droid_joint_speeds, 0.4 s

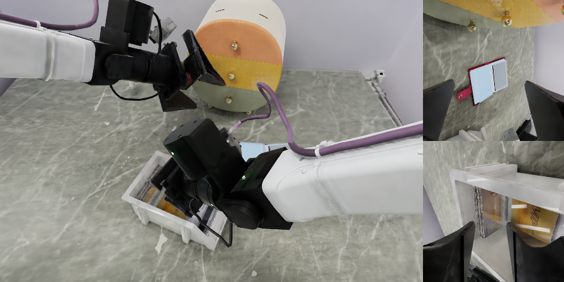R joints 56 100 49 8 13 83, 253 61 66, 59 47 -66, -28 -64 -71, 44. L joints -25 115 81 0 26 -46, 444 -10 143, 50 -71 -49, -14 -62 77, 91. Camera -14 -20 501, 66 -1 -75, 1 -100 3

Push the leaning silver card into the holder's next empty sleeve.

[0.00, 0.03, 0.01, 0.00, -0.02, -0.02, 0.51, 0.00, 0.00, 0.00, 0.00, 0.00, 0.00, 0.00]
